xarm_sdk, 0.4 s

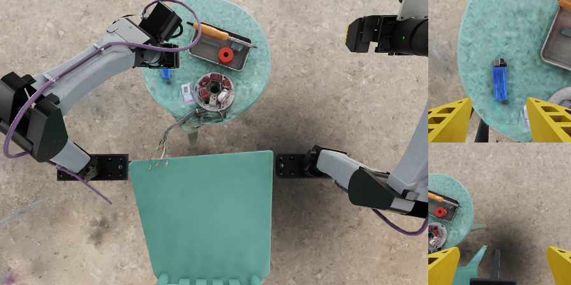R 271 -369 323, 48 1 -88, 2 -100 0, 93. L 312 113 86, 26 -2 -97, -3 -100 1, 59. Camera 12 -22 854, 7 -2 -100, -1 -100 2
right.set_servo_cartesian([270.5, -369.2, 322.7, 180.0, -28.5, 1.0])
right.set_gripper_position(850)
left.set_servo_cartesian([311.9, 113.2, 86.4, 179.2, -14.9, -1.3])
left.set_gripper_position(537)

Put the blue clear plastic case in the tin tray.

left.set_servo_cartesian([312.9, 114.4, 67.3, 180.7, -14.5, -1.1])
left.set_gripper_position(526)
